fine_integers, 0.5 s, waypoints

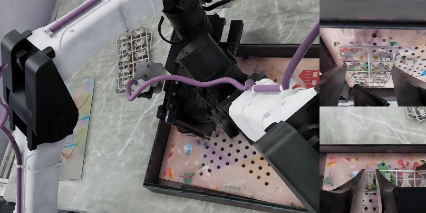R 265 105 57, 1 85 -53, 100 -2 0, 19. L 357 71 49, -1 0 -100, -5 -100 0, 76. Camera 2 -200 718, 36 44 -82, 21 -90 -39
26494,10516,5668,-16233,-15961,-8964,1911,35709,7070,4861,-31396,771,224,7620

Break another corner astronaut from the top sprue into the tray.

26455,10351,7545,-16322,-15970,-8900,0,35788,7142,4916,-31354,728,125,3556
